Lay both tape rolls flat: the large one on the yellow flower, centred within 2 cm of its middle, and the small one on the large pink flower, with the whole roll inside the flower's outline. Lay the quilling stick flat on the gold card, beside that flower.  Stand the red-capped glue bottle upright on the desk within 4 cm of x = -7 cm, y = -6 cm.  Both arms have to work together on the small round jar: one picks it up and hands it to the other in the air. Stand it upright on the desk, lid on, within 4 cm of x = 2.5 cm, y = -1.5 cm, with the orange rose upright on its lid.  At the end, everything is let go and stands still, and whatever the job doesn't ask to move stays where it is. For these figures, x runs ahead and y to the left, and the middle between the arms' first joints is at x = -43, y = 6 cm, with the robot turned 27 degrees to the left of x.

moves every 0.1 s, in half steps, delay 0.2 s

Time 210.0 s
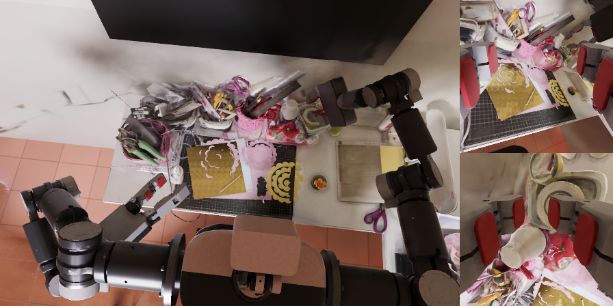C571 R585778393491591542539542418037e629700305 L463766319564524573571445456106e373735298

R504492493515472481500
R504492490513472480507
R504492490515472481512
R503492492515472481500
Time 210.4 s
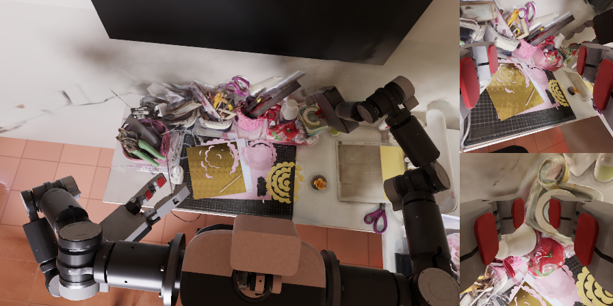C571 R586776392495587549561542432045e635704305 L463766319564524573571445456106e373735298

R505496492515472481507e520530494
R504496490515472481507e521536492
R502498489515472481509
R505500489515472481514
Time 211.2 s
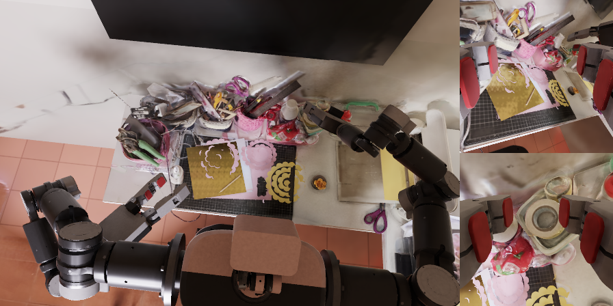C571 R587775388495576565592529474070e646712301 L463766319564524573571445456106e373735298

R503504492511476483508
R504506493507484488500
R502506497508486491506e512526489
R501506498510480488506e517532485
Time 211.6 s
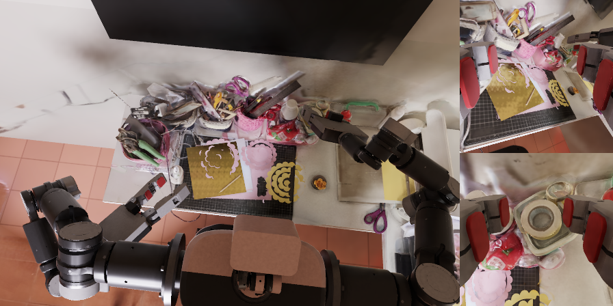C571 R588776386492572569597522487076e650716298 L463766319564524573571445456106e373735298

R499508497507484488500
R501506498506486490506
R501506498506486490505
R504508500506488490500e511524486
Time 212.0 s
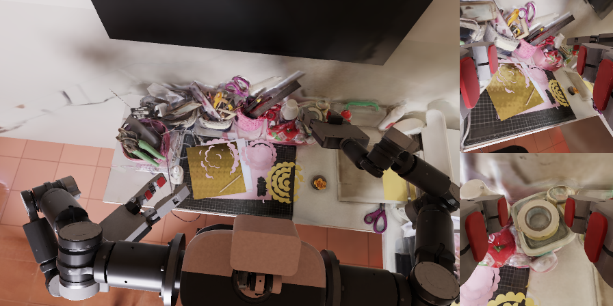C571 R587777386489569572599514501084e653721296 L463766319564524573571445456106e373735298

R500506500507488493500e509530486
R498504499505492496500
R501506498503492495506
R500504500504490493506
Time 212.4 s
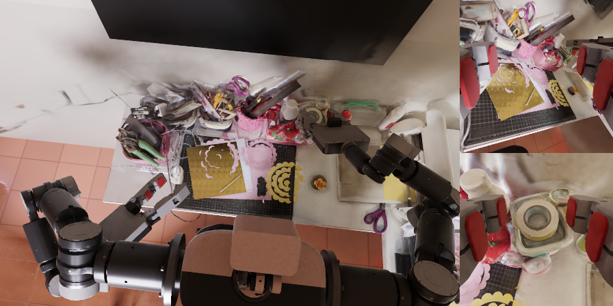C571 R588779386487566574599509509085e656724293 L463766319564524573571445456106e373735298

R502506501505490492500
R502506501505490492500e509522486
R502506501504490493500e508526484
R500504500502494497500
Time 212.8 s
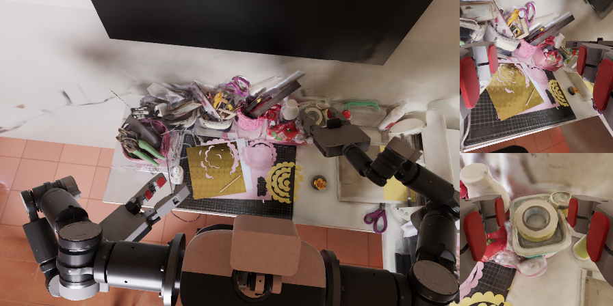C571 R587779386485564575598502518089e658725291 L463766319564524573571445456106e373735298

R501504498503494495500
R500504500506490494500
R502506501504490493500
R503504499502494497500e504514490
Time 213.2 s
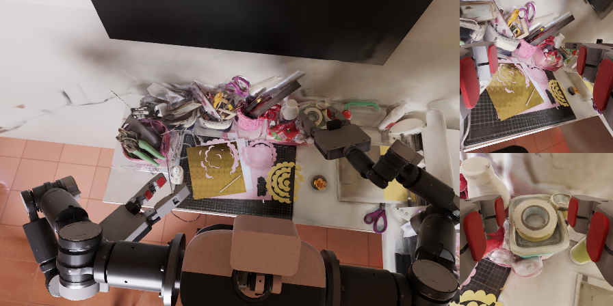C571 R587780386483562576597498523089e659728289 L463766319564524573571445456106e373735298

Re499514494
hold
hold
hold
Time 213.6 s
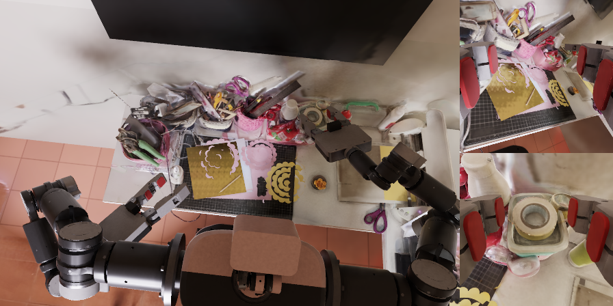C571 R587781386482562576597497526089e661729287 L463766319564524573571445456106e373735298

hold
hold
R506498506496506500500
R509496513491514499500
R508492517487516501491
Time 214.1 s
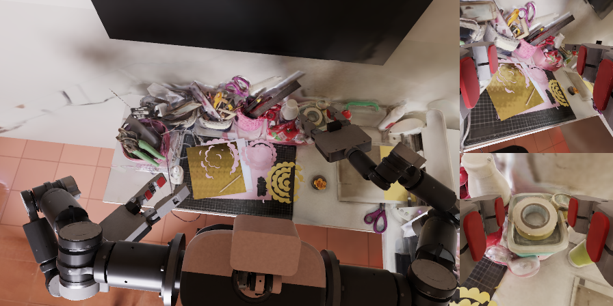C571 R588781387483563576597496525089e659728289 L463766319564524573571445456106e373735298

R508492517487516501491
R510492518488516500500
R502494511493508500500
R504496509494508501495
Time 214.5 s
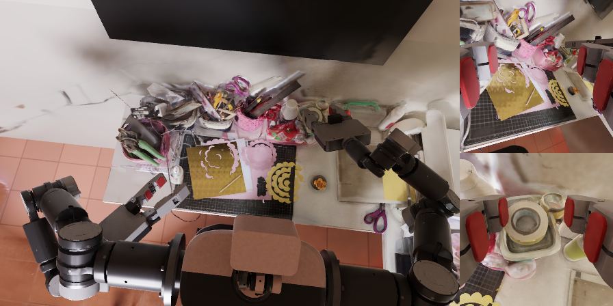C571 R591780390493570571599498513079e652725295 L463766319564524573571445456106e373735298

R507498511492512502500
R506498513490512501500
R505498510493510500500e480468516
R505498508494508501505e487468513
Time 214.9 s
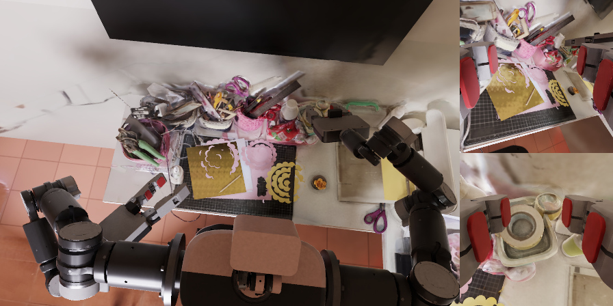C571 R593779392497574567600499505069e647721299 L463766319564524573571445456106e373735298

R508500510493508500500
R506500509493508500500
R503500507496506500500
R503500507496506500500
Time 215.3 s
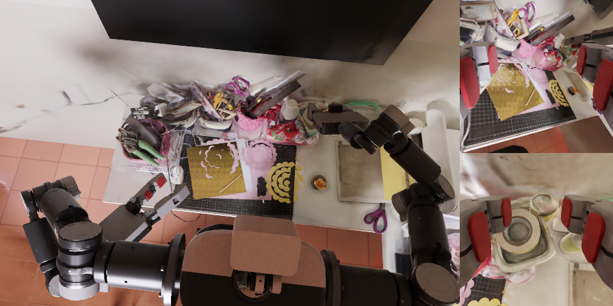C571 R594779394501577564600500499073e643717301 L463766319564524573571445456106e373735298

R503502507496506500500
R501500506497504501500
R502500504497504501500e495480504
R502500504496504500500e492478505
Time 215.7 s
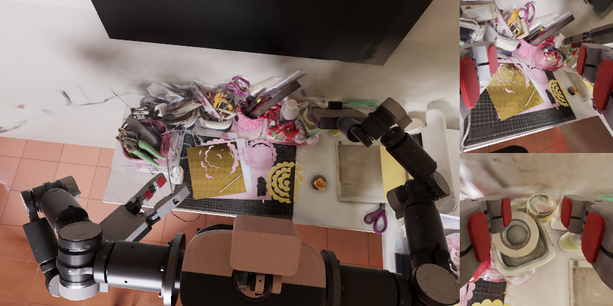C571 R595780395504579561600500494071e640714303 L463766319564524573571445456106e373735298

R504500505497504501500
hold
R502502501497502501496
R503502502496504500494
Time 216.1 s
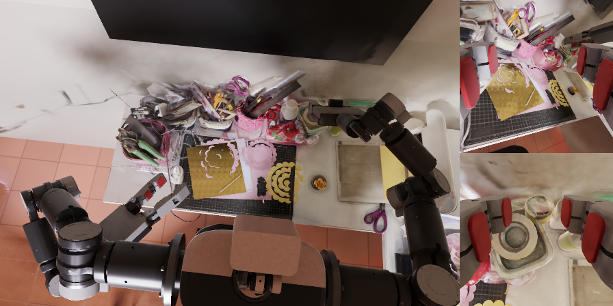C571 R596780396505580560600500492073e638712304 L463766319564524573571445456106e373735298

R502500504
R501500503497502501500
R501502503497504501500
R501500506
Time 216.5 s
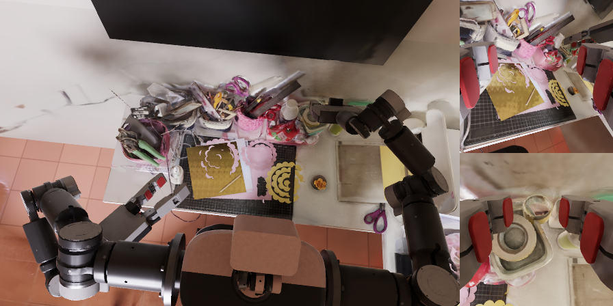C571 R596780397507582558599500489064e636711304 L463766319564524573571445456106e373735298

R502500504498504499500
R503502502496504500500e488482504
R499500502497502501505e494484501
hold
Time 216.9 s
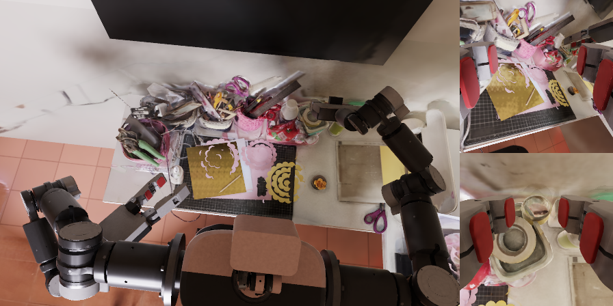C571 R597781397508583556599499486068e635709305 L463766319564524573571445456106e373735298

hold
R500502500500500500505
hold
hold
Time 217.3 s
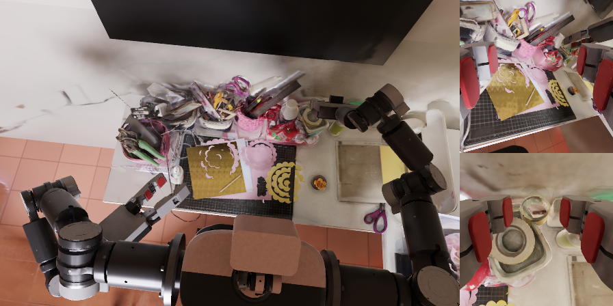C571 R597780397508583555599499486065e634708305 L463766319564524573571445456106e373735298

hold
hold
hold
hold
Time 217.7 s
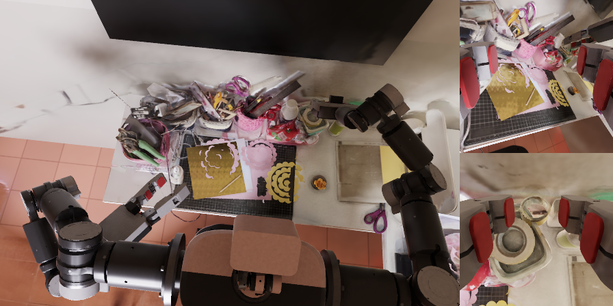C571 R597780397508583555599499486068e634708305 L463766319564524573571445456106e373735298

hold
R500500500500500500505
hold
hold
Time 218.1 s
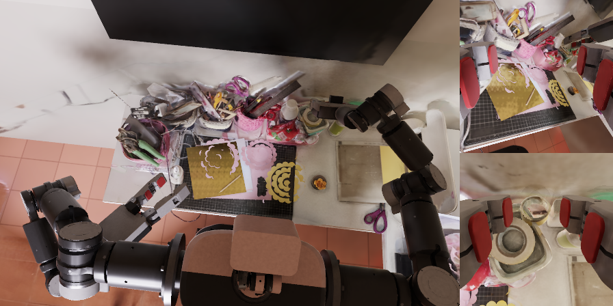C571 R597780397508583555599499486067e634708305 L463766319564524573571445456106e373735298

hold
hold
hold
hold
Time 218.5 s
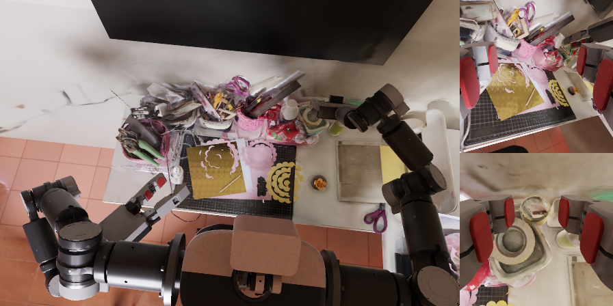C571 R597780397508583555599499486068e634708305 L463766319564524573571445456106e373735298

hold
hold
hold
hold
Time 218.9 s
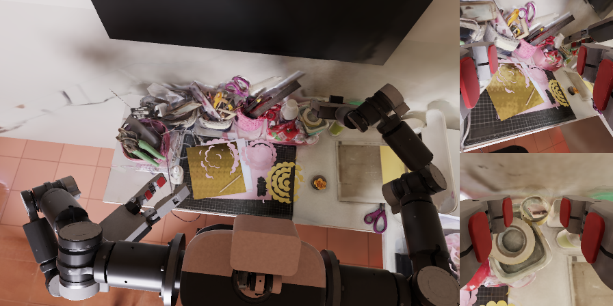C571 R597780397508583555599499486068e634708305 L463766319564524573571445456106e373735298

R500498500500500500505
hold
hold
hold
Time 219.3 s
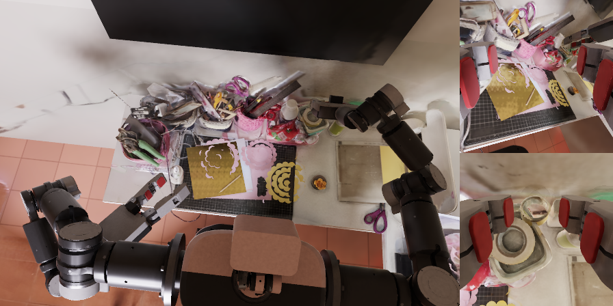C571 R597780397508583555599499486066e634708305 L463766319564524573571445456106e373735298

hold
hold
hold
hold
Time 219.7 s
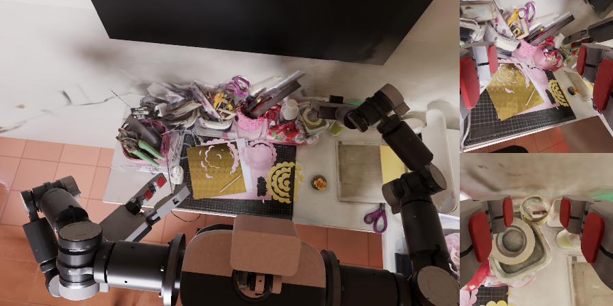C571 R597780397508583555599499486068e634708305 L463766319564524573571445456106e373735298

hold
hold
hold
hold
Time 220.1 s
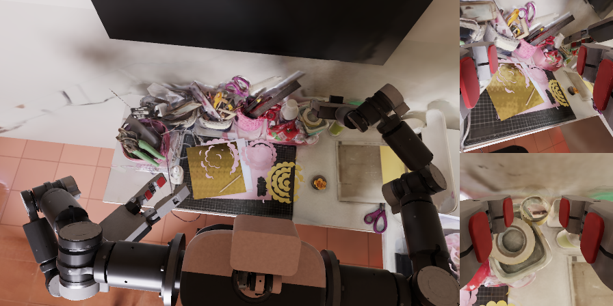C571 R597780397508583555599499486065e634708305 L463766319564524573571445456106e373735298

hold
hold
hold
hold
